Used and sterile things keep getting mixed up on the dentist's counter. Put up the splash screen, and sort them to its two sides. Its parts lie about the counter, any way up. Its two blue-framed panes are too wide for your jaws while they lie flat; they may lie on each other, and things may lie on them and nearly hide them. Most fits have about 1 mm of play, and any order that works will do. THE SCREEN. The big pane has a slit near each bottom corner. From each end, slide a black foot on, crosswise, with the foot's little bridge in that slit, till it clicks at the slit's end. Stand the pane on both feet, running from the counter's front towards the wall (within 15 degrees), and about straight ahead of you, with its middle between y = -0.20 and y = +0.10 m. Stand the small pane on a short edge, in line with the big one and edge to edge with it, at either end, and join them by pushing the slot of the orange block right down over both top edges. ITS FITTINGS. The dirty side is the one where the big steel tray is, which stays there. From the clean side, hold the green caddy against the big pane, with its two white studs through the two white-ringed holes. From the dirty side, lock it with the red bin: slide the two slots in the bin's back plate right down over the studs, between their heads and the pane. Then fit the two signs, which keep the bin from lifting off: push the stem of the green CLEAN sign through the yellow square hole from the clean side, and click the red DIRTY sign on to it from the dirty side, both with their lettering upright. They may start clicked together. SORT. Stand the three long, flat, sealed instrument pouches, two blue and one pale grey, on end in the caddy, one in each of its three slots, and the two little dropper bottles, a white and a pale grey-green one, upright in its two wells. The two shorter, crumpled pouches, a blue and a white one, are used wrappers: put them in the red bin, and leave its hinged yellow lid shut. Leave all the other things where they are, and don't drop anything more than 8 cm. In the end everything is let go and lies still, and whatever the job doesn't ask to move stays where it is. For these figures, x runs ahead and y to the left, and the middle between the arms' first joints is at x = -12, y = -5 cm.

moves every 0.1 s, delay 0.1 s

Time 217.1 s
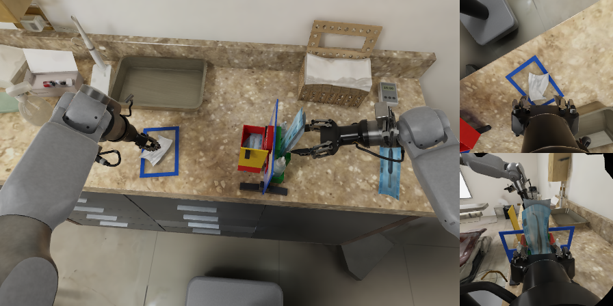C564 R537670339412546510510499599059e621632242 L439690349519595526415503552068e428593241

R525487501 L509528504
R526493501505500497500 L506522503499501500500
R529497499509498494500 L504518506
R533498500513498493500 L503515504
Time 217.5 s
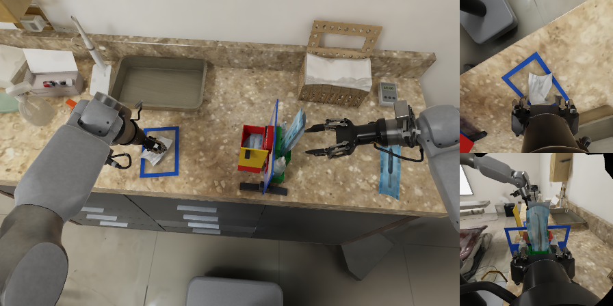C564 R548667337413548510508494599059e623632239 L441700351519594527415503552068e429595246

R531502500516497492500 L503511502
R530503499516497491500 L502505502
R528503499516497491500 L501502500e495502501
R528503498516496491500 L501500500500501500491
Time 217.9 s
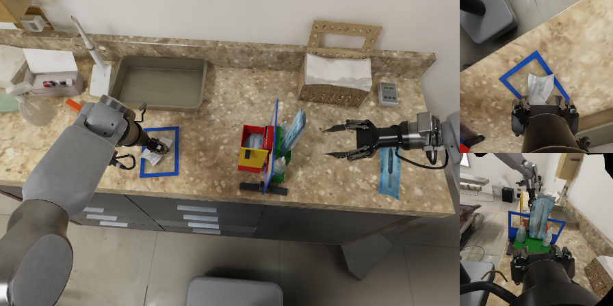C564 R561668337419556518502471596059e626633233 L442703352520595526415503552068e429597248

R529505498514496491500 L500500500500501500491
R530505498512498490500 L500499501500500500460
R530506498511499490500 L500499501500500500460
R530505498508499489500 L500500500500500500460
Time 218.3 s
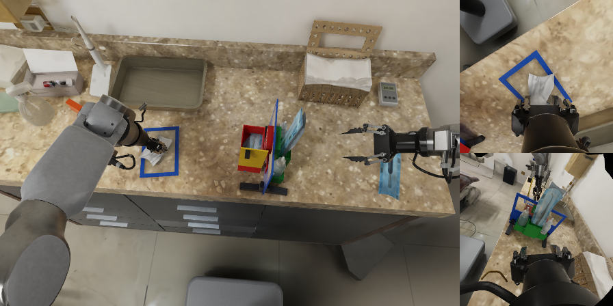C564 R572671336426563526493455589059e629634227 L442703352520595526415503553051e428597248

R531507498505500488500 L500500500500500500460
R533506498502502488500 L500500500500500500460
R535507498500504487500 L500500500500500500460
R535508499497505486505e492482498 L501490500
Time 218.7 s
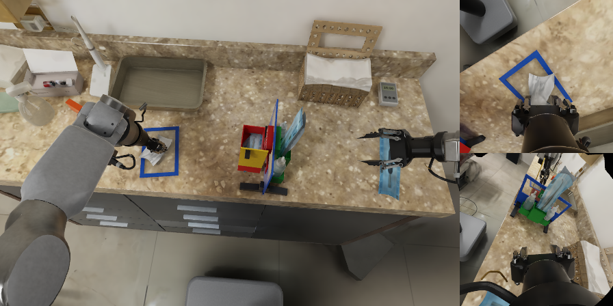C564 R587675335440574531484451586059e630633223 L442703352520595526415503553050e428597248

R534508499494506486505e487477502 L501480500
R532508499496504485505 L511471502504496496490
R529507499499502486500 L521469503507492493490
R523506499501499487500 L527473498507491491490
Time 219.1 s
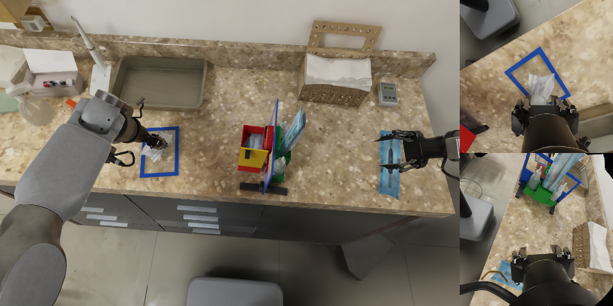C564 R601679334458586530480459589065e627627222 L445695353522593529413505549050e428595244

R518505499503498488500e493486493 L529476497507491491490
R510503499503498492500e493486493 L521483497505494494490
R510504498503496491500 L523485497504495494490e499495484
R513505499504495490500 L527482499505493493490e498495484
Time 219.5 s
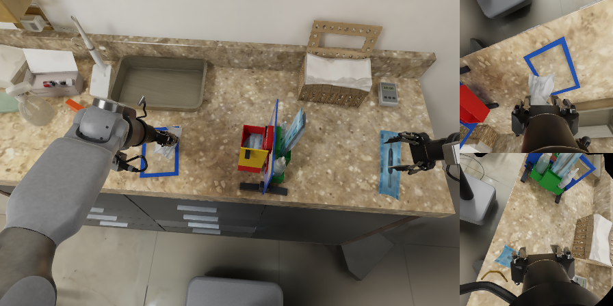C564 R609682334471590532472460587065e625623220 L455687352529587540409512539050e429591236

R508503499504496493500 L525484498504495494490
R507503498505495493500 L526486497501496495490
R509505498506494491500e502498487 L529486498500495495490
R506504498505495492500e501498489 L526487499501496496490e502498495
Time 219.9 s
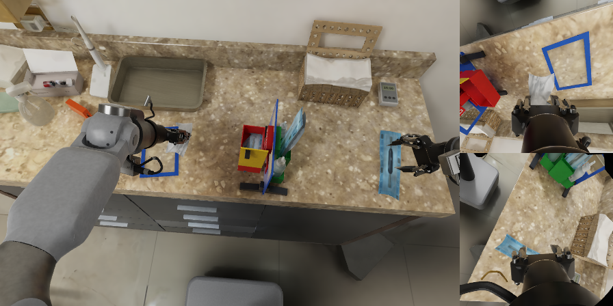C564 R613683334480591537460458582065e626623216 L465681351533583546407520531050e430590232

R506504498505494492500 L526488499500497497490e498500497
R507503499507492492500 L532487498499497495490
R506504499506493493500 L530487500499498496490
R504504499506493493505 L527488500499497497490e502500502
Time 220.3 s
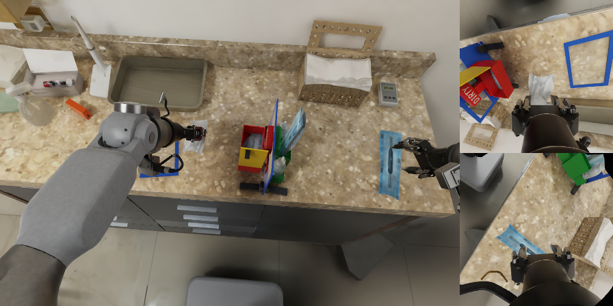C564 R617685334488589543448457574065e628625211 L477677351536581546407526526050e433589231

R505504499507491491505 L531486501499496497490e497502504
R504504498506493493500e512520489 L530489499499498496490
R503504498506492493500e513524489 L529493499497499497490
R505503500508490490500 L531496498495498498490e503504514
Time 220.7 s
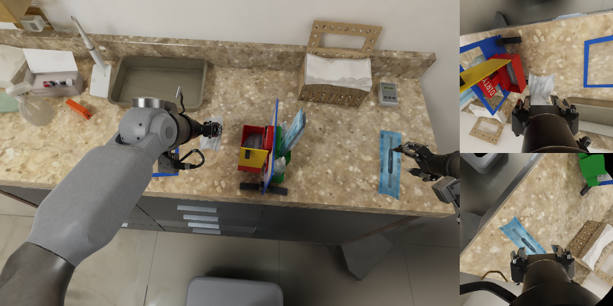C564 R621687334494586550435458564070e632631206 L488672350537581546407531521050e434589232

R502502500505493494500 L524496500497499499490e491506514
R500502499504492494500 L526498499496501499490
R506503500506490490500 L530502498493500500490
R505506499506489489500 L536503497492500500490e508509527
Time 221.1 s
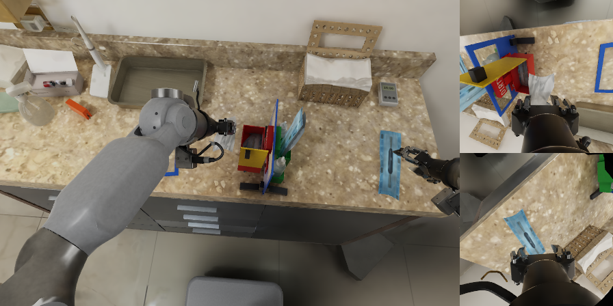C564 R624688334498582557423463551070e636639203 L499672349538583540407534517050e435590238

R502505499505490490500 L532503499492500501490e494515532
R499502499503494494500 L524501499494501499490
R499502500501495495500 L521500500496501499490
R501502500500494493500 L517501499496500499490
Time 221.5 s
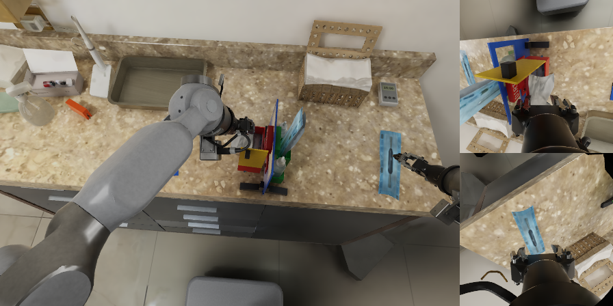C564 R625690333501579561414470541070e638646200 L509673348536587532407534514050e437594247

R501503500499495494500e494480497 L518502498496500499490
R501502499499497495500 L515501499497500500490e495513519
R502501499500498496500 L511500500498500500490e492513518
R500505499497496493500 L508499500
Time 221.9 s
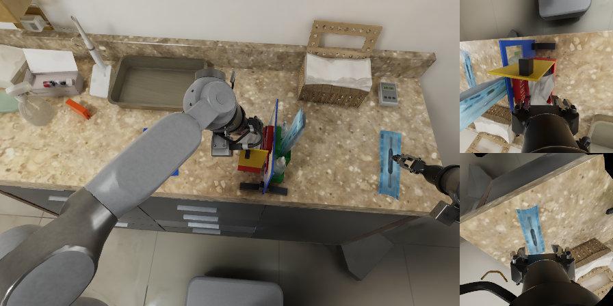C564 R626691334503579561409477535070e636641199 L514674348535589528406533512050e436598254

R499506499493494490500e470438509 L503499500
R501504498494495491500e471445510 Le487511511
R506506498493497490500 Le484514514
R503508499492497490500 L503500499
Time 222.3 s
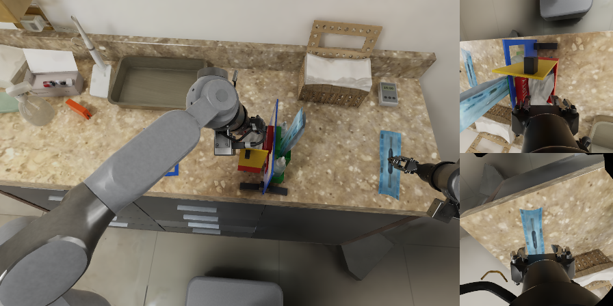C564 R625694333508583555405490528070e627622202 L516674348536589527407534511050e433601258

R500505500492496490500e462457521 L503500499
R502503499496498494500e475474512 Le492509508
R504500500 Le490510508
R502500499
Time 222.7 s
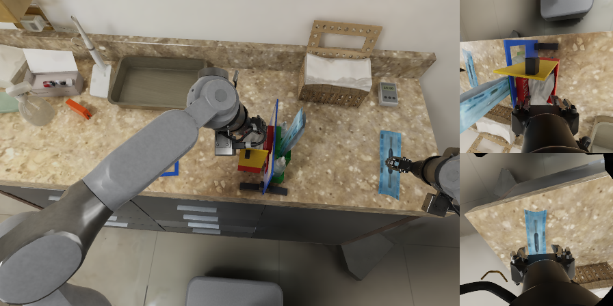C564 R625695333514586549403502525070e617610209 L516674347536589527407535511050e430603260

R500499500
hold
hold
hold
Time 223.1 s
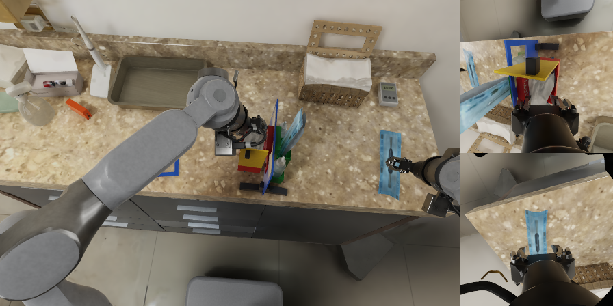C564 R625696333515586549403502525070e617610208 L516674347537589527407535512050e429604260

hold
hold
hold
R500503501 L499503499
R501505503 L499505497
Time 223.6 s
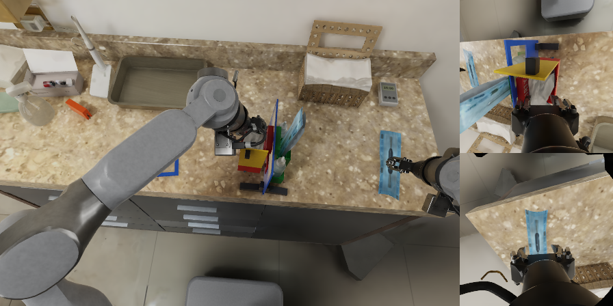C564 R626695333515586549403503525070e616609209 L516674347536589527407535511050e429605261

R501506502e487489508 L500506496e489510507
R500506502e483485509 L500506496e488513510
R503506502 L502507496499501499490
R502507501 L502506496
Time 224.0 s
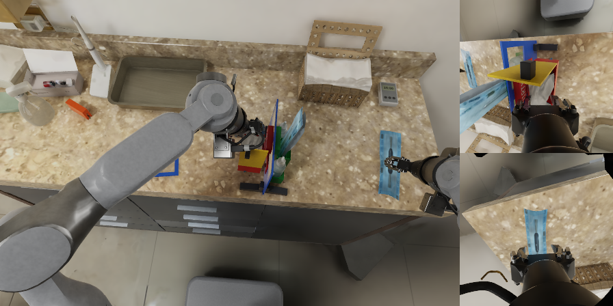C564 R625697334515586549403503525070e612606211 L516676347536589527407535511050e425608263

R502506502e488491509 L501506498
R502506503e484488510 L500506499e492510507
R503505502 L500506499e491512509
R503506502 L502504498499501499514
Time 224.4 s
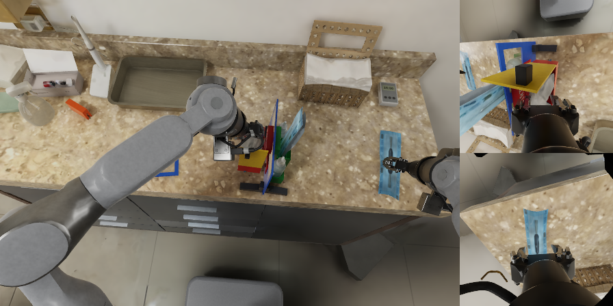C564 R626700335515586549403503525070e608603214 L515678346536589527407534511050e424610264

R502506503 L502502498499501500507
R501505502e486491510 L501500499500500500505
R501505503e482489511
R503505503 Le495508505
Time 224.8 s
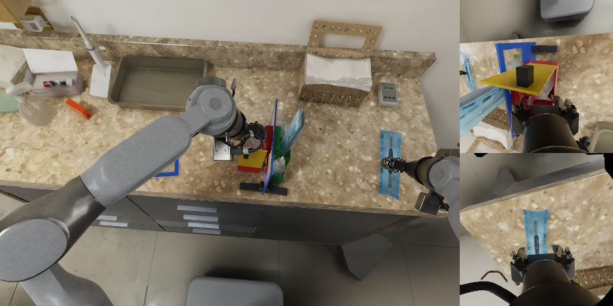C564 R626702336514586549403502524070e606602216 L516679346537589527407535511057e423612266

R503506502 Le494510507
R502505503
R502505504e489495510
R501505503e486494511
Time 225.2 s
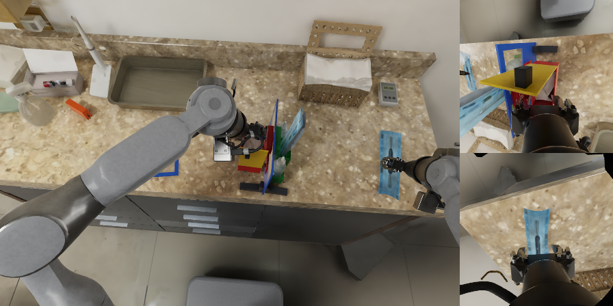C564 R626704337515586549403502525070e604600219 L516679346537589526407535512057e421614267

R503505502
R503506503 Le495509506
R501505503 Le494511507
R500502502e493497506
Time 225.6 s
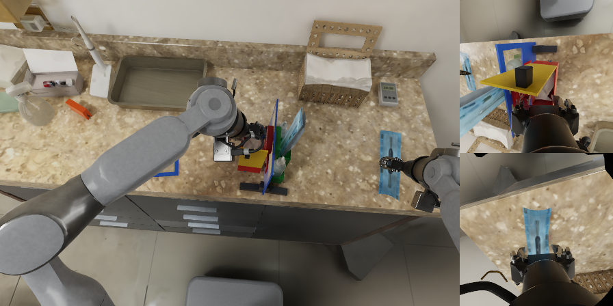C564 R627706338515586549403503525070e601599222 L516679346536589527407535512057e421615268

Re493497505
hold
hold
hold
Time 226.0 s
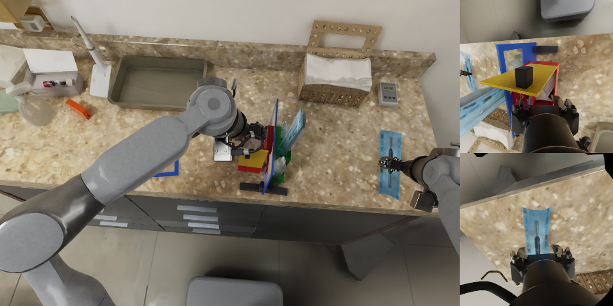C564 R627706338515586549403503525070e599599223 L516679346537589526407535512057e420616269

hold
R501503501
R501505503
R501507504
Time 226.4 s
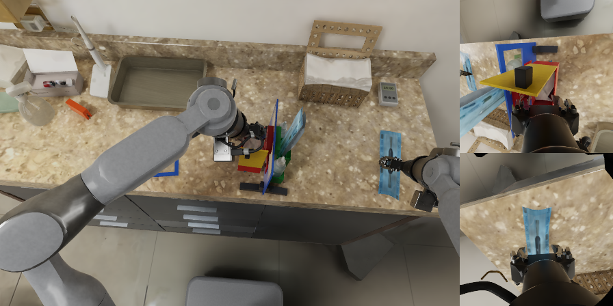C564 R627707338515586549403503525070e599599224 L516679346537589527407535512057e420617269

R501504502e495499507
Re494498504
hold
hold
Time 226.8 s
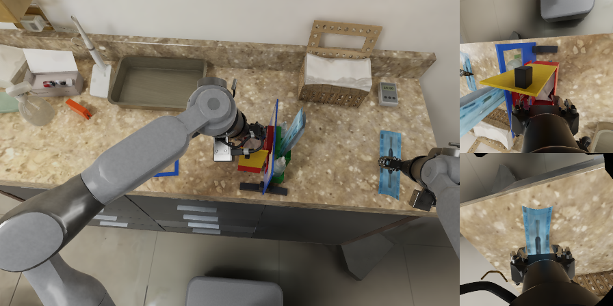C564 R627708339515586549403502525070e598599226 L516679346537589527407535512057e420617269

hold
R499500500500500500495
R499500500500500500495
R500500500500500500460
R500500500499500500460e495498503
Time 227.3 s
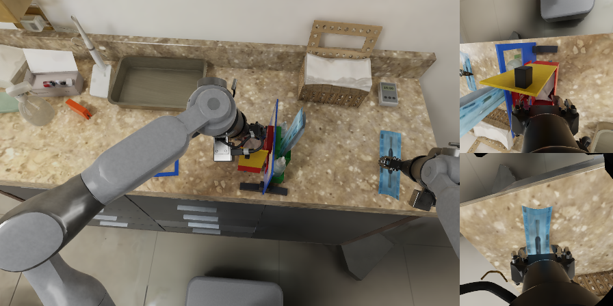C564 R627708339515586549403503525061e598599226 L516679346537589527407535512057e420617269

R499500500499500501460e495498503
R500500499500500500460
R501501499500500500460
hold
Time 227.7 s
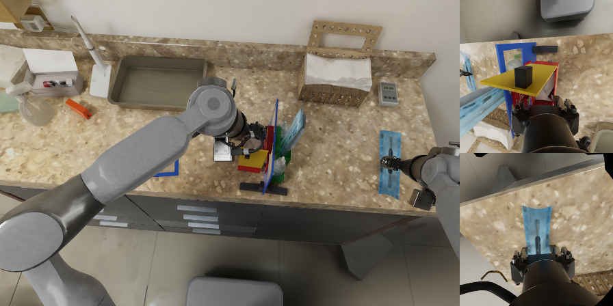C564 R627708339515586549403502525056e597598226 L516679346537589527407535512057e420617269

hold
hold
hold
hold
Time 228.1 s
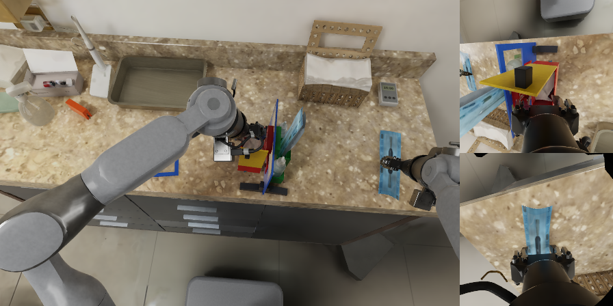C564 R627708339514586549403502525055e597598226 L516679346537589527407535512057e420617269

R500485500 L496491501
R500470500500501501490 L492481501
R501464503505502504490 L488479502504500499493
R502467504508503506490 L486484502508499498493e475510493
R503475500510504509490e505497478 L485491499509499498490e470515494
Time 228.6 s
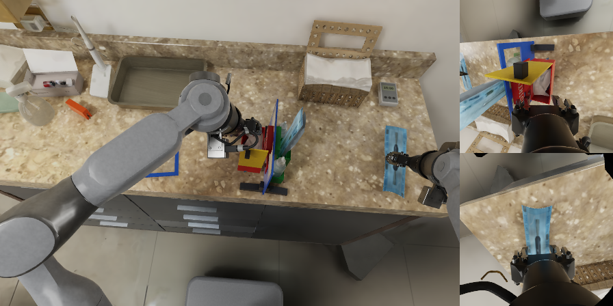C564 R627699339512586550404498527055e596596222 L512673347537588530407535512053e417616267

R502478499512504512490e508499475 L488494497508501497493
R501483497509506513490 L488496497507501498490
R499486497507508513490 L486496498508500498493
R496485498504508512490 L487495497509500498490
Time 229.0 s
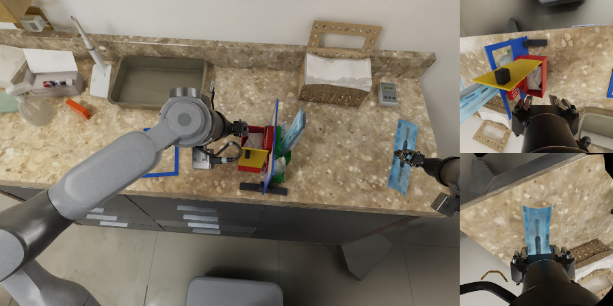C564 R628692338504580560407480532055e599596214 L506672347539583539408536515043e407621264

R496486498501509512490 L487495496508500498493
R494486500499510511490 L488495494508500498490
R495485500497510510490 L489494493508500498493e478515488
R493486500495509511490 L490495491508500498490e478516488
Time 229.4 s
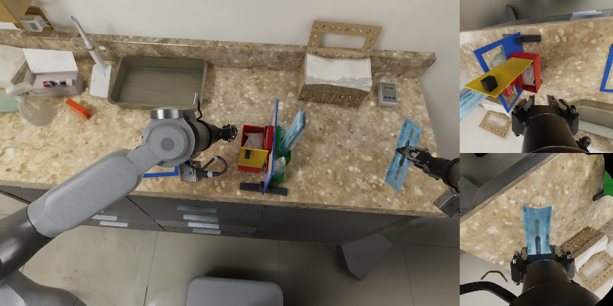C564 R624687337497579561419462545055e598596212 L499669347541575551409536519030e397625258

R494486500494510511490 L490496491508500498493
R494486501493511510490 L493496484508500498490
R493486501493511510490e535519491 L496494477508499497493
R488485502493510512490e536521494 L499493473508500497491
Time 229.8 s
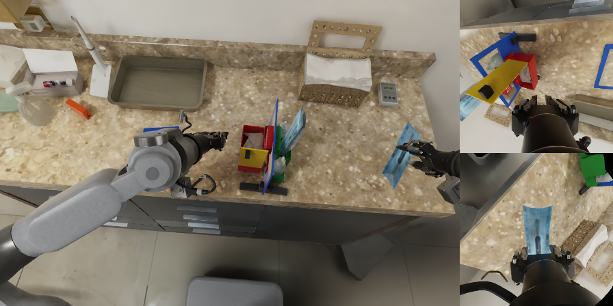C564 R621683336493585552435456562055e596595215 L495667343542568560410537522019e388631253

R488484503493510512490 L498494473508500498494
R488484504493509512490 L500494473507500498494
R490486501492509511490e507508511 L501494473506500498500e487514490
R489485502494508511490e514512507 L502494474506500499500e489514492
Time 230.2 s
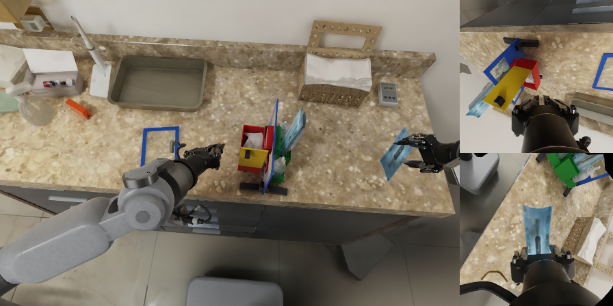C564 R616679335484588544451454574055e603600216 L494666334544560567411538524011e382634246

R486485503495507512490 L504496474506500498500
R485486502495506512490 L510497475506500498500
R484485501496505512490e518516503 L514496476505500499500
R482484501498503512490e523519498 L520497484503501500492
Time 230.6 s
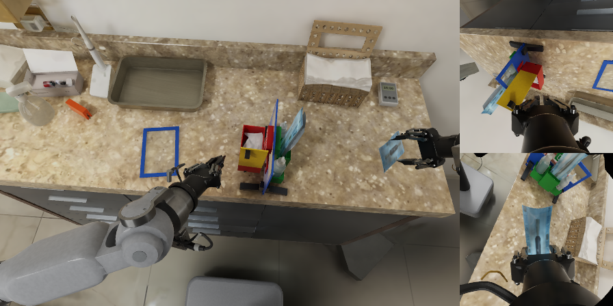C564 R609674335472589537469455584055e607604220 L495663323545552573412539526009e379638244

R478483501500501514490 L525499491502501500492
R475482501502499514490 L526500497e518488523
R474482500504498514490 L526501498e520490525
R471482499506495513490e521520491 L521500507
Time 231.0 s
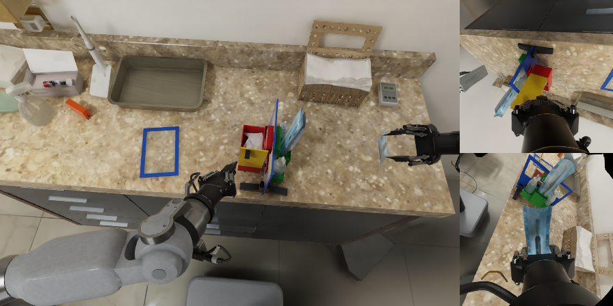C564 R601668335457583537478451584055e614609219 L503663320545550574412539527000e384633248

R467481498507493513490e524524491 L515499515
R478487499504495509490 L507499512
R478489499502497508490 L502501512
R471485499502497511490 L502500515
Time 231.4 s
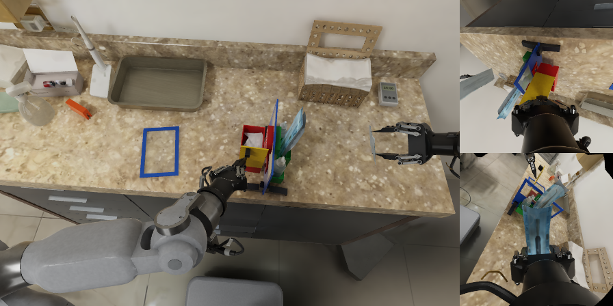C564 R589662335441571539482441579055e621617217 L510662323545550574412539528000e390631255

R467484498499497513490e509513503 L502502520
R467486499496498512490e508513507 L502504521
R468486499494500511490 L502508522e504509513
R468486498491501511490 L502510521e504511514
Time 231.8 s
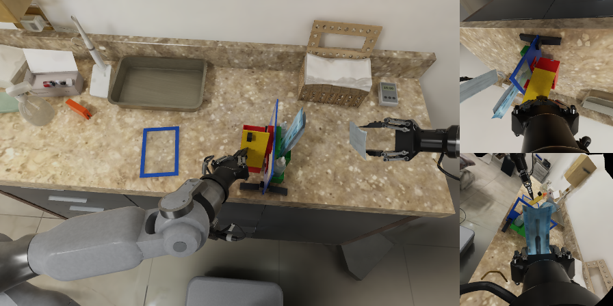C564 R578657334430561536489441580055e624620218 L511663330545549574412539528000e391631257

R468488498488501510490 L502513519
R468490499487502509490 L502514517
R470489501486503509490 L501517515
R470489500485503509490 L501518513
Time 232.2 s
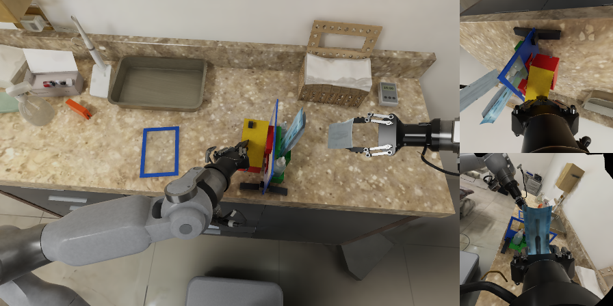C564 R563651334420554527501456590055e621619223 L511667338545549574412539528000e392635261

R470490500485503509490 L501519511
R471490500486503508490 L501519509
R483495500492501504490 L500513505
R484497499495500503490e501504505 L500510503e500508505
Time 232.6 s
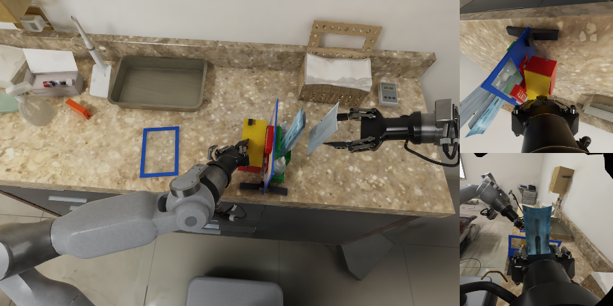C564 R552648334415549520509475597055e618617228 L512674342545550574412539528000e393638264

R482496500494501504490e502505505 L501508503e500509505
R483496499495501504490 L501508502
R487499500498501502490 L498499499
R489500500 L496493497
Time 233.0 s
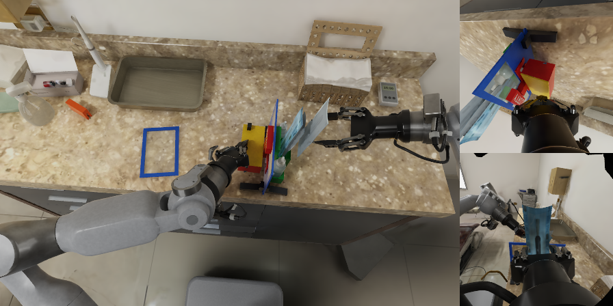C564 R546648335413546518512483598055e618618230 L512677343545550574412539528000e393640265

R491500499 L495491496
R492499499 L496492496
R493499500 L497493497
R492499500 L497493497
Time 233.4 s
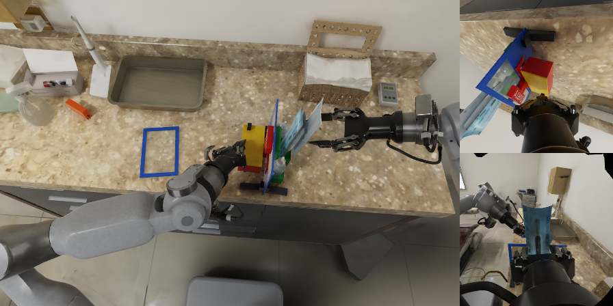C564 R544648335413546519512483598055e618618230 L510675342545550574412539527000e392640263

R493499500 L497492497
R494500499e502504502 L498493497
R496499499e503504502 L499496498
R498498499 L500498499
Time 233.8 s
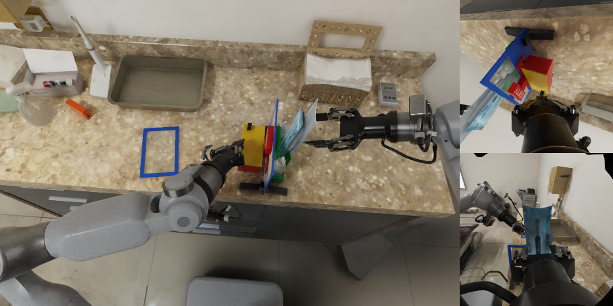C564 R541649335413546518512483598055e618618231 L509672341545550574412539527000e391639262

R499498500
R499498500
R500498499
hold
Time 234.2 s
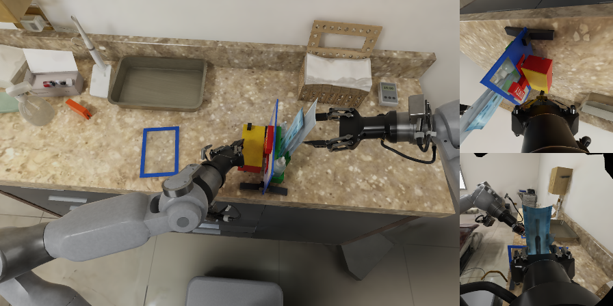C564 R541649335413546518512483598055e618618231 L509672341545550574412539528000e390639262

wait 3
R500503500
R499506500500499501490
R499508500
R499507500
R499505498
R500505497
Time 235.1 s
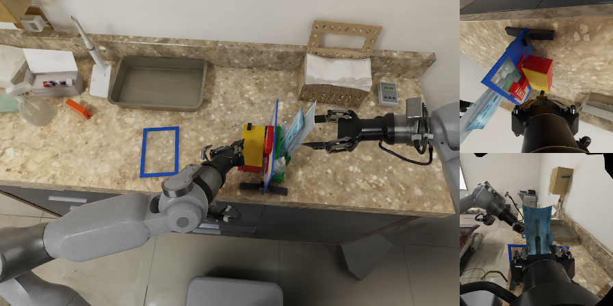C564 R541651335412545518511483598055e619619231 L509672341545550574412539528000e391639262

R500505500498499500490
R500504503496499500490
R500505505495500500490
R500500500500500500490
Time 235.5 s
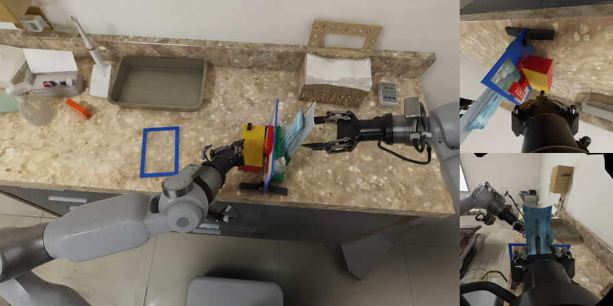C564 R541652335412545516511486598055e618620232 L509672341545550574412539528000e391639262

R500500500500500500490
hold
hold
hold
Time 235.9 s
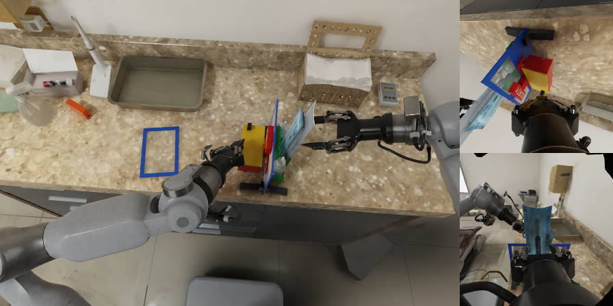C564 R541652335412545516511487599055e618620233 L509672341545550574412539528000e391639262

R500501503497500500490
R500502506494499500490
R500502505495499500490
R500502505495500500490
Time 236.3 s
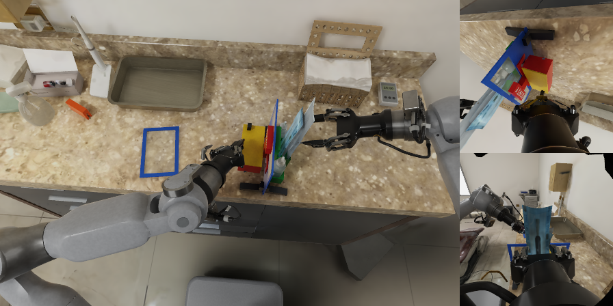C564 R541652336412545513510491599055e616619235 L509672341545550574412539528000e391639262

R501502506494500501490
R500502505495499500490
R500504503
R499506501e505508502
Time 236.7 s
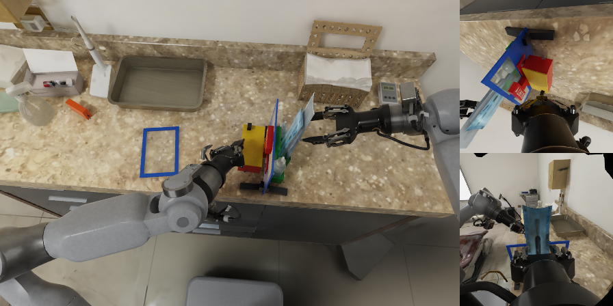C564 R541653339412546509510499600055e614620240 L509672341545550574412539528000e391639262

R500506500e507509500
R500505500
R500506500
R500506500
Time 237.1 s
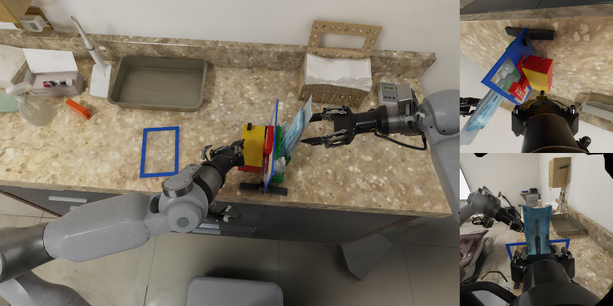C564 R541656339412546509510499600055e615622241 L509672341545550574412539528000e391639262

R500507500
R500508500
R501507500
R501507500
